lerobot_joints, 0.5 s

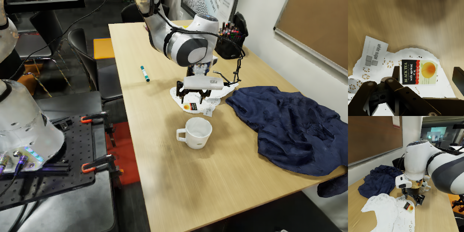R joints -16 32 21 -121 -20 150 -55, 567 57 51, 0 1 -100, -96 29 1, 76. Camera 264 -463 581, 28 63 -72, 94 -34 6
{"j1.pos": -16.3, "j2.pos": 31.6, "j3.pos": 20.6, "j4.pos": -121.5, "j5.pos": -20.1, "j6.pos": 149.7, "j7.pos": -55.2, "grip.pos": 86}

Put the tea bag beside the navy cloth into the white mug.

{"j1.pos": -13.4, "j2.pos": 37.3, "j3.pos": 17.0, "j4.pos": -119.5, "j5.pos": -22.8, "j6.pos": 153.5, "j7.pos": -53.5, "grip.pos": 86}
